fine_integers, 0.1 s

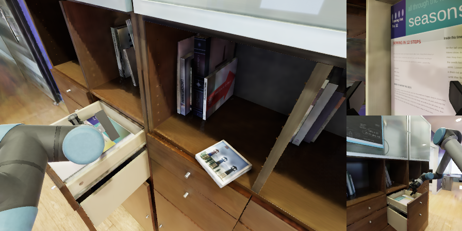R 614 4 -25, 26 77 -58, 0 -61 -80, 85. Camera 458 -510 430, 59 49 -64, 64 -77 0
61356,422,-2455,-22060,1432,-2901,8482

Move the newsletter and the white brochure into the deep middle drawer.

61510,762,-1999,-21631,553,-943,8350
